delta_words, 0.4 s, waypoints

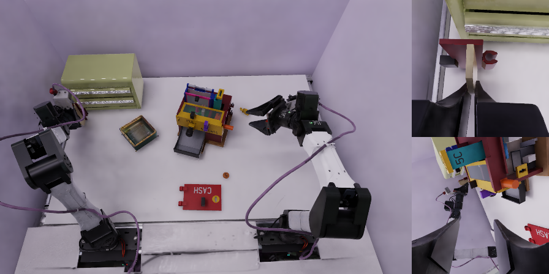R 168 722 509, -64 48 60, 32 87 -36, 47. L -531 891 619, -7 52 85, 100 -1 8, 6. Camera 958, 1 86 51, 100 -1 0

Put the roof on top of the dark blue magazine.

R left 35 up 51 near 13 tipaway 15 ccw 15 tipright 10 close 1 L right 30 up 57 near 13 tipaway 8 cw 7 tipleft 3 close 6
